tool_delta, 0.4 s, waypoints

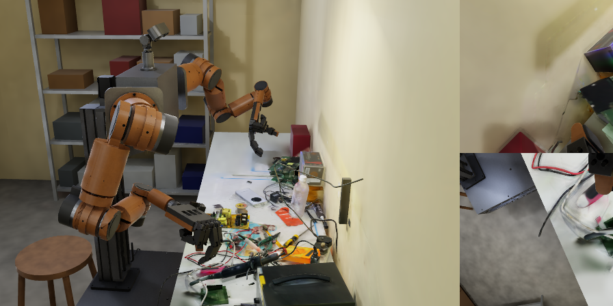R -95 849 1333, -10 99 -5, -34 2 94, 48, tips -97 -74 149, -101 -121 152, -78 -141 150, -37 -90 43, -19 -109 35. L 229 736 2271, 92 38 -11, -12 0 -99, 151, tips -94 46 167, -183 207 115, -159 232 111, -37 90 43, -19 109 35. Camera 951, 0 34 94, 100 0 0

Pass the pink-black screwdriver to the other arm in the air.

R491505517500500499499t500500500i499500499m500499500r500500499l500500500 Li500500500m500500500r500500499l500500500
